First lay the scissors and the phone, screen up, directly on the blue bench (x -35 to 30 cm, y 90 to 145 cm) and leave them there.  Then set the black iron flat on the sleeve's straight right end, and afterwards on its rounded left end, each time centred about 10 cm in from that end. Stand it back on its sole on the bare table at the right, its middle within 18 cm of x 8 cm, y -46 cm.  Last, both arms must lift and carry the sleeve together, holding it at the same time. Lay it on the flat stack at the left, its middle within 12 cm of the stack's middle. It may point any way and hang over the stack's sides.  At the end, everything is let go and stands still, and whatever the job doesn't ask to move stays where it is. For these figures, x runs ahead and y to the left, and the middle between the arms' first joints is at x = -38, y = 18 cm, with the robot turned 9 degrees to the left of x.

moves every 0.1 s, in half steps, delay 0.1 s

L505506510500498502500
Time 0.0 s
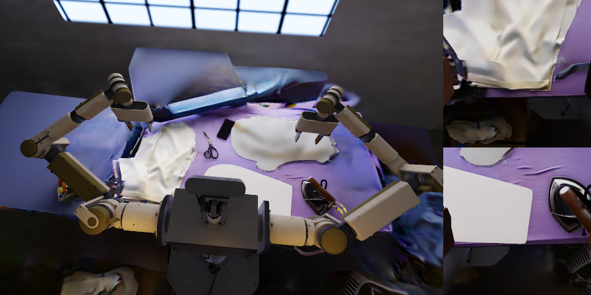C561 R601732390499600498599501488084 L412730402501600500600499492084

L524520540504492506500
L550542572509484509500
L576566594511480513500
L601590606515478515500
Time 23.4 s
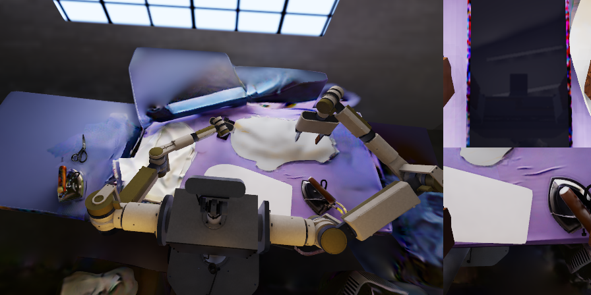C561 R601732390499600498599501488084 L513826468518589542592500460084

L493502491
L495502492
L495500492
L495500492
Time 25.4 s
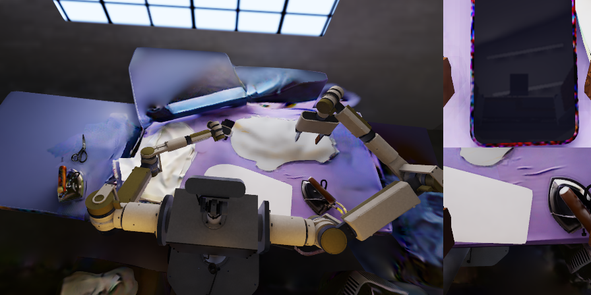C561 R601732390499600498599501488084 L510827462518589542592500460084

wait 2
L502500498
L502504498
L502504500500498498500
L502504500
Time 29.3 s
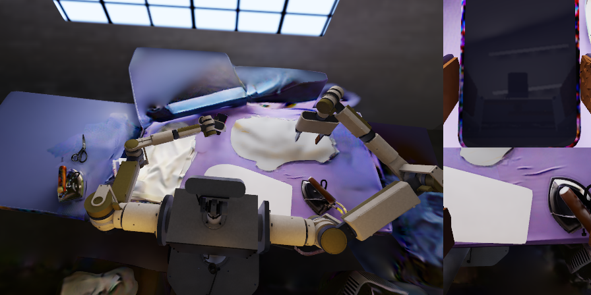C561 R601732390499600498599501488084 L494807459516589542594499467072

L411444494500492500490
L413444493502492500490
L413444493502490500490
L411444494500490500490
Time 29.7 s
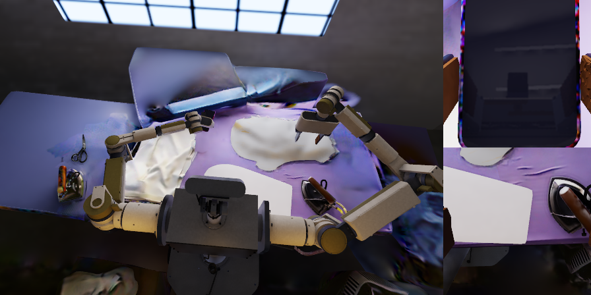C561 R601732390499600498599501488084 L476795456513589544596499473072

L411442494500490500490
L411442494502490500490
L413444493502490500490
L413444493500490500490
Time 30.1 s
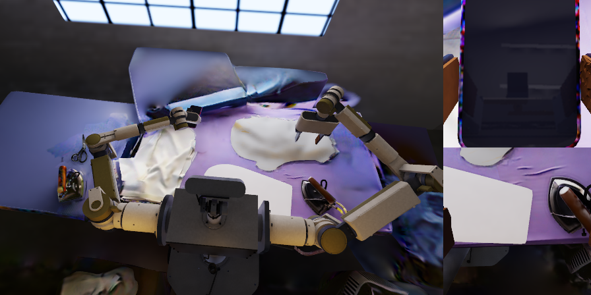C561 R601732390499600498599501488084 L457783454509589545598499480072

L413442491500490500490
L413442491500490500490
L425450494500492500490
L438458497502494500490
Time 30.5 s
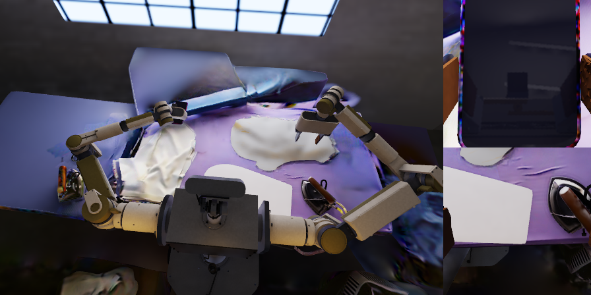C561 R601732390499600498599501488084 L439771452506589544599500487072

L468478499
L490494501
hold
hold
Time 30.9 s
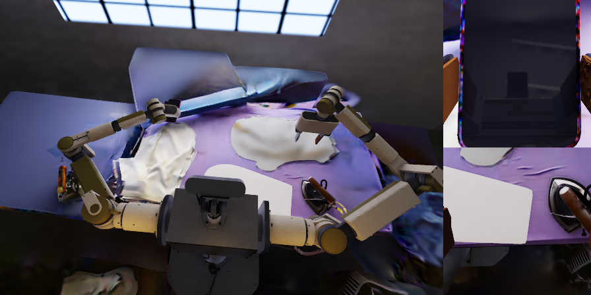C561 R601732390499600498599501488084 L435769452505589545599500489072

hold
L486506505500498498490
L443522513498492496490
L385544520496486496490
L333564522496480494490
L288576512496474494490
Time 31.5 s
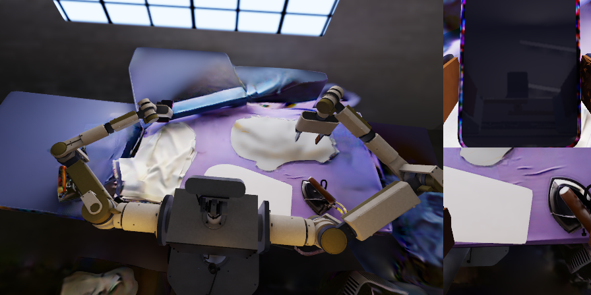C561 R601732390499600498599501488084 L414776455505590544600496496072

L253580493498470496490
L235578471500470500490
L230570447500470504490
L247554427501472506490
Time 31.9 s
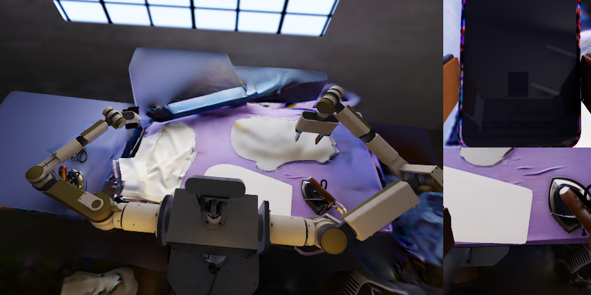C561 R601732390499600498599501488084 L360792451497589545598495517072

L280538421501476508490
L331524430501480508490
L398512455498488504490
L462504481
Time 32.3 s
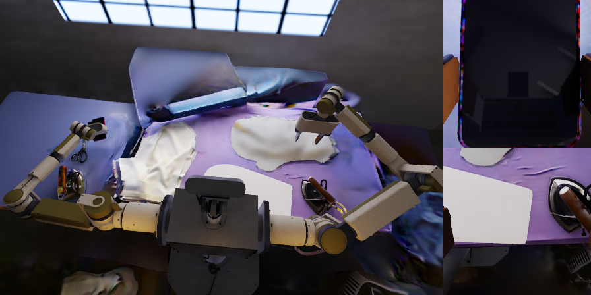C561 R601732390499600498599501488084 L323799437486589543595500532072

L494500497
hold
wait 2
L498520504
L495568510502498502490
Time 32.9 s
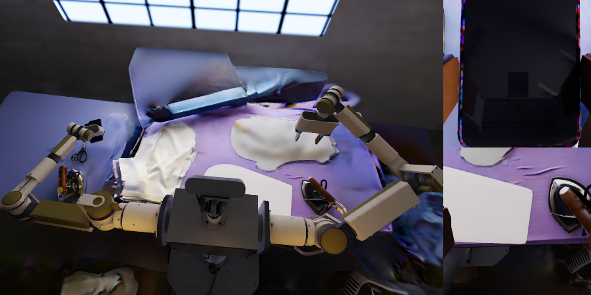C561 R601732390499600498599501488084 L323799437486589544595500531072

L497622510
L500654498
L507650483496502498490
L508602479
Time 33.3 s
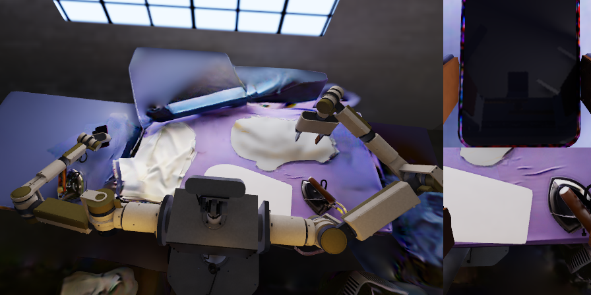C561 R601732390499600498599501488084 L323828438486589544595499531072

L503542490
L502508498
hold
hold
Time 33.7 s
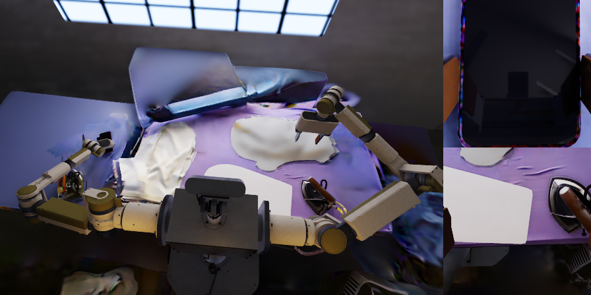C561 R601732390499600498599501488084 L323834436486589543595499531072

hold
R500500500500518500500 L500502500
R500500500500534500500 L500504500
R500500500500536498500 L500504500
R500500500500522498500
R500500500500526500500 L500504500
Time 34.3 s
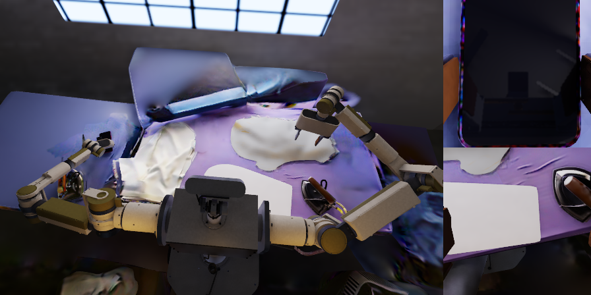C561 R601732390499600498594500466084 L323834437486589544595499531072

R500500500500546500500 L500506500
R500500500500550498500 L500506500
R500500500498550498500 L500506500
R500500500500528500500
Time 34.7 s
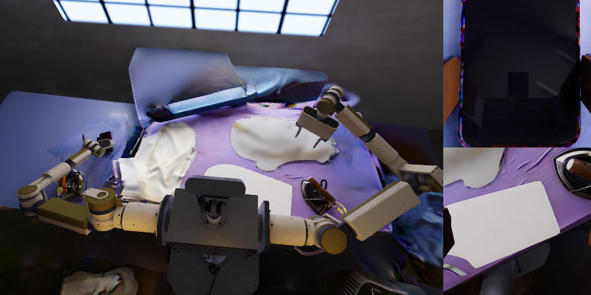C561 R601732390499600498574499433084 L323835437486589544595499531072

R500500500500528500500 L500502500
R500500500498546498500 L500504500
R500500500500550498500 L500506500
R500500500500550498500 L500506500
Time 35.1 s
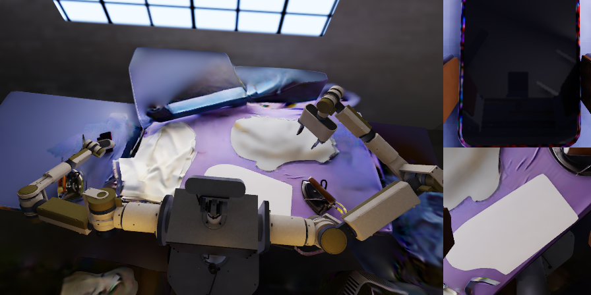C561 R601732390499600498550499413084 L323835437486589544595499531072

R500500500500528500500
R500500500500552500500 L500502500
R500500500500594498500 L500504500
R500500500498600496500 L500504500
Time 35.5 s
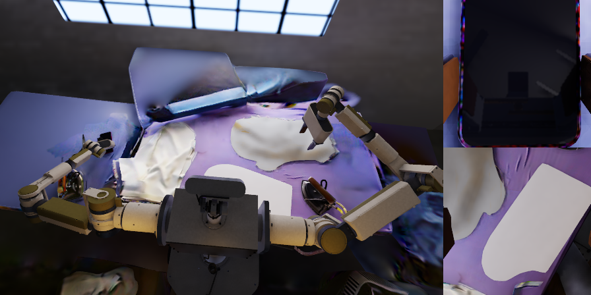C561 R601732390499600498502498400084 L323836437486589544595499531072

R500500500498600498500 L500504500
R500500500500580498500 L500504500
R500500500500560498500 L500504500
R500500500500530500500 L500504500
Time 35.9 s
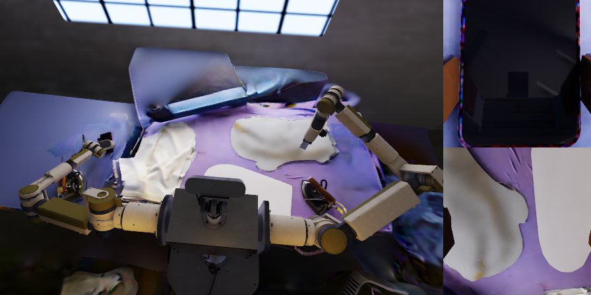C561 R601732390499600498441497419084 L323837437486589544595499531072

R500500500500500500500 L500500500
R500500500500500500500
hold
hold
